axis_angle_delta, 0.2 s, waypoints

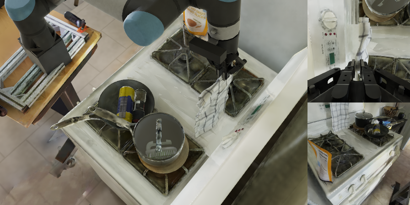R 787 183 326, 25 0 -97, -97 0 -25, 9. Camera 938 -275 1009, -31 34 -89, 74 67 0

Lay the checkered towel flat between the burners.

position: -0.6 -0.7 -7.0; rotation: 0.02 1.00 0.00 2.7; gripper: 0.0
